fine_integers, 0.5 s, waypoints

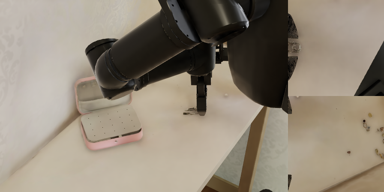R 263 -229 92, 53 9 -84, 15 -99 -1, 92. L 246 2 16, -6 -7 -100, -77 64 0, 28. Camera -561 733 964, 64 -42 -64, -55 -84 0
26252,-22864,9181,-29543,-2117,-8659,9240,24636,245,1583,12921,-27673,622,2805

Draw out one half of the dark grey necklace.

26252,-22864,9181,-29543,-2117,-8659,9240,27750,3765,5492,12014,-29081,8,2840
